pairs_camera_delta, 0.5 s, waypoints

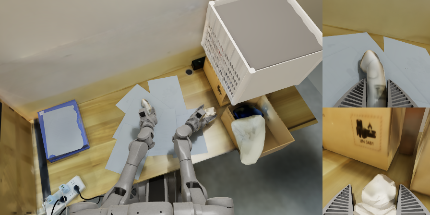R 302 23 1542, 60 -38 70, 74 60 -30, 93. L -75 17 1544, 1 -44 90, 94 -31 -16, 40. Camera 1428, -2 -43 -90

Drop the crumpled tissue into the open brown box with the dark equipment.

R: position x=+0 y=+0 z=+0 grip=-24 | L: position x=-1 y=+0 z=+0 rotation rx=+0.1 ry=-0.1 rz=-0.1 grip=-6
